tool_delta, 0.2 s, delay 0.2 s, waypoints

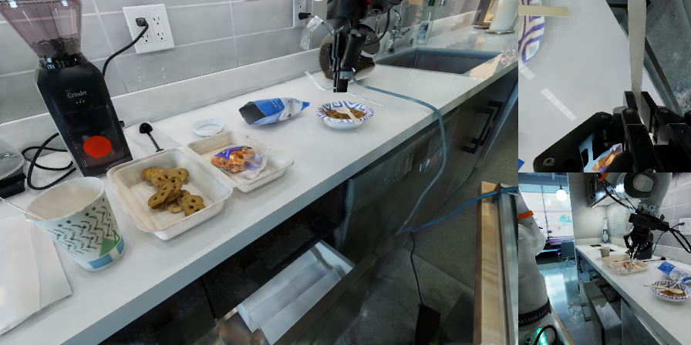R 153 153 518, -7 96 -28, 9 -28 -96, 7. Camera 303, -4 56 83, 100 8 0

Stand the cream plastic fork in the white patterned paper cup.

R445546487493490486493
